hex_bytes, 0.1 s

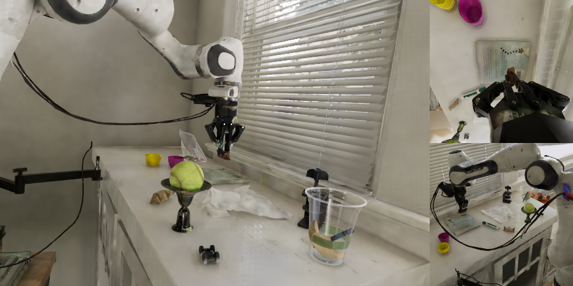R 41 149 921, 3 100 1, 90 -3 43, 20. Camera 241, 1 13 99, 100 -9 0

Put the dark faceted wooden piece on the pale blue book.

8007FC806800800800FED
